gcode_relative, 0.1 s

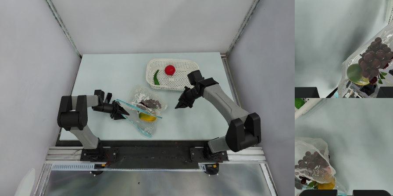R 226 -132 147, 14 43 -89, -49 -76 -44, 0. L 211 156 64, 3 -86 -50, 43 -44 79, 26. Camera -177 1 955, 50 3 -87, 0 -100 -3

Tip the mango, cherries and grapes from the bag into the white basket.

T2 G91 G1 X0.2 Y-0.1 Z-1.0 A0.0 B0.0 C0.0 S51.7
